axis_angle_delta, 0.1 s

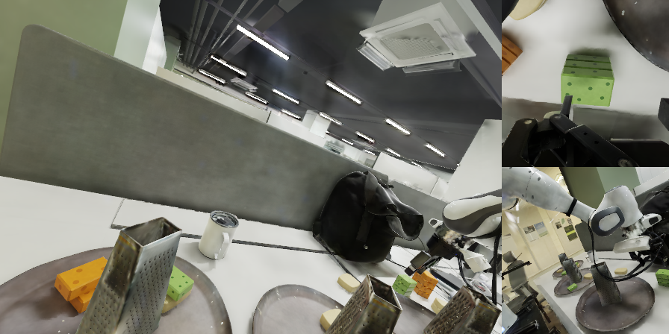R 617 -403 95, 22 -2 -97, -9 100 -4, 86. Camera 312 513 346, 88 -45 -16, -37 -86 36

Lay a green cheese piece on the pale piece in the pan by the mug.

position: 0.9 -1.3 -0.4; rotation: 0.75 0.02 -0.66 3.1; gripper: 8.5
